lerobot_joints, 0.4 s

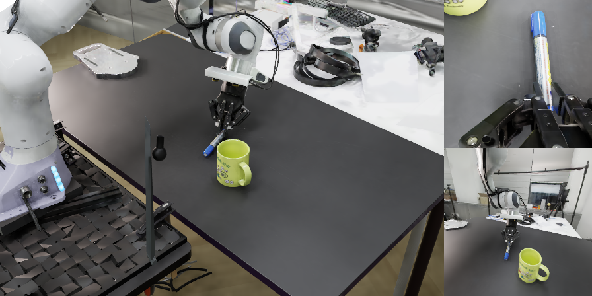R joints -7 54 4 -89 -16 109 -11, 533 -79 18, -55 -18 -82, -31 95 0, 17. Camera -383 -1014 907, 57 58 -59, 72 -70 0
{"j1.pos": -6.8, "j2.pos": 53.7, "j3.pos": 4.3, "j4.pos": -88.6, "j5.pos": -16.3, "j6.pos": 109.1, "j7.pos": -11.3, "grip.pos": 19}

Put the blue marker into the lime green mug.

{"j1.pos": -15.9, "j2.pos": 31.0, "j3.pos": 9.3, "j4.pos": -113.1, "j5.pos": -13.7, "j6.pos": 125.8, "j7.pos": -22.3, "grip.pos": 0}
